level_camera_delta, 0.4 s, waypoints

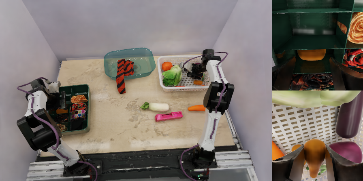R 376 902 652, -32 89 32, 15 -29 95, 39. L -471 888 405, -2 95 32, 99 -1 11, 70. Camera 961, -1 86 51, 100 1 0

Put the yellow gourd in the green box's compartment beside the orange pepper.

R474406478494510511488 L525433495503499491499
